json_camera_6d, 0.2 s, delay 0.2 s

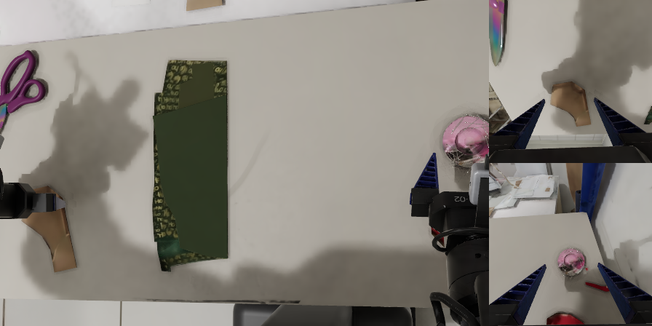R 307 -5 722, 17 -76 63, 97 1 -26, 103. L -358 70 933, 26 5 96, 97 -4 -26, 102. Camera 839, -26 -4 -96
{"right": {"position": [0.307, -0.005, 0.722], "rotation": [-0.188, -0.649, -0.737, 0.967, 0.010, -0.255], "gripper": 0.103}, "left": {"position": [-0.358, 0.070, 0.933], "rotation": [-0.027, -0.998, 0.061, 0.966, -0.042, -0.257], "gripper": 0.102}}

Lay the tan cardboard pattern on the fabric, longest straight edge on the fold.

{"right": {"position": [0.307, -0.005, 0.722], "rotation": [-0.187, -0.650, -0.737, 0.967, 0.011, -0.255], "gripper": 0.103}, "left": {"position": [-0.364, 0.071, 0.940], "rotation": [-0.021, -0.999, 0.047, 0.965, -0.033, -0.261], "gripper": 0.103}}
